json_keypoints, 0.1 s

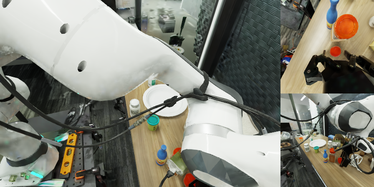R 533 -265 23, -12 22 -97, 91 42 -1, 74. Camera 341 -361 549, 19 69 -69, 97 -26 0
{"arm": {"points": [546.6, -290.9, 139.3, 490.0, -285.0, 23.6, 575.5, -245.2, 22.2]}}

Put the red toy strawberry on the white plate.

{"arm": {"points": [545.6, -286.6, 141.3, 508.0, -273.0, 24.9, 557.3, -248.9, 24.7]}}
